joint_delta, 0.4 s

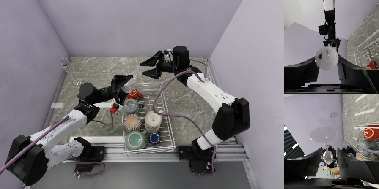R joints 21 91 74 -3 -43 82, 353 -11 323, 37 89 -25, -19 -19 -96, 51. L joints -29 63 34 42 50 68, 251 46 343, 18 -97 15, -16 -18 -97, 52. Camera -119 10 854, 51 -2 -86, -1 -100 1

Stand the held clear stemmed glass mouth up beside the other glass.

R398388455378404374501 L652477559368493351459
